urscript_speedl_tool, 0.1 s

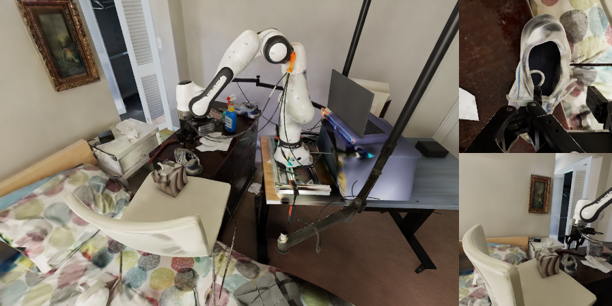R -231 722 1000, -6 100 -6, -69 -9 -72, 49. Camera 902, 0 62 79, 100 0 0

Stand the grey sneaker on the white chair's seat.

speedl(in_tool([-0.002, 0.004, 0.001, -0.03, -0.01, 0.01]), a=5)
rq_move(106)
